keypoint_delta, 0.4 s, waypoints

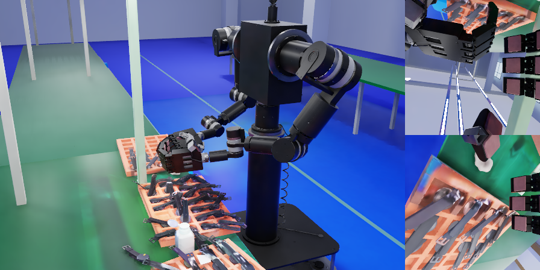R -140 876 1985, -16 70 -69, -99 -10 12, 69, tips -29 90 162, -16 161 186, -21 185 163, -18 205 135. L -135 692 1821, -61 -77 19, 66 -63 -40, 55, tips -23 -98 159, -25 -153 167, -30 -177 144, -30 -194 115. Camera 945, 0 34 94, 100 0 0

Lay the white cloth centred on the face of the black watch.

R499531500495500501504501501t501500499i501500500m500500500r501501500 L500500500497503502503497499t500500500i500500500m500500500r500500500
